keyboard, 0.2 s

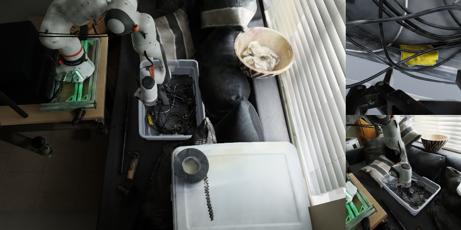R -145 1350 701, -5 100 1, 29 2 -96, 86. Camera 1128, -1 89 45, 100 1 0

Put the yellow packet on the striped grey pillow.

> r1 s1
